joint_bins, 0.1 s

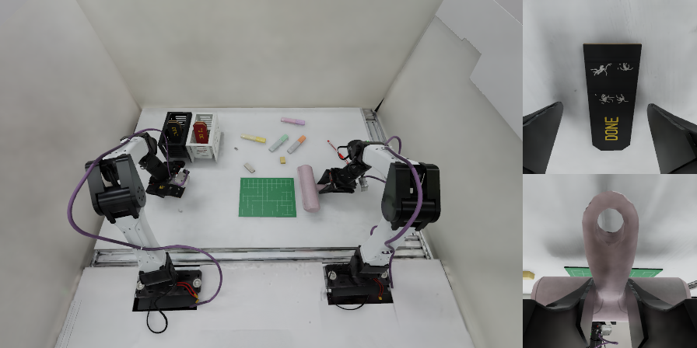R joints -5 104 66 -55 -20 84, 306 -236 53, -1 34 -94, -100 -2 0, 29. L joints 10 119 85 -65 16 119, 357 361 22, -9 -29 -95, -96 28 1, 88. Camera -110 19 852, 52 -3 -85, -4 -100 0

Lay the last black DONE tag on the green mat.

128 128 128 128 128 128 0 128 128 128 128 128 128 254
